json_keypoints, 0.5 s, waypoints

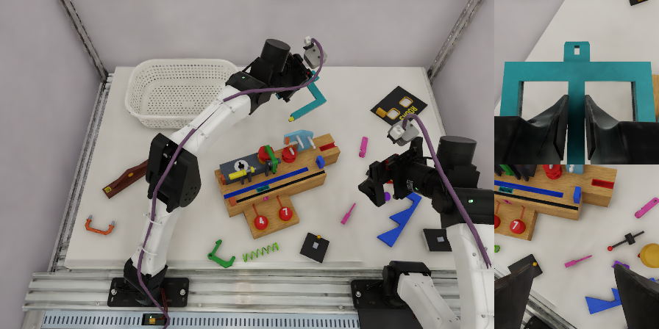R 213 -236 234, 66 49 -57, 56 -83 -6, 91. L 502 -74 222, 61 -65 -46, -79 -55 -28, 18. Camera -182 46 958, 50 1 -86, 1 -100 -1
{"right": {"points": [133.5, -294.6, 302.6, 181.8, -190.5, 237.0, 243.5, -282.1, 230.4]}, "left": {"points": [429.5, 3.3, 277.4, 487.5, -84.6, 216.8, 517.3, -63.9, 227.2]}}

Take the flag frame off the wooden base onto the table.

{"right": {"points": [134.7, -295.8, 301.4, 182.6, -191.0, 236.7, 244.4, -282.4, 228.9]}, "left": {"points": [476.9, 10.8, 138.5, 543.7, -72.0, 81.7, 560.8, -55.1, 82.3]}}
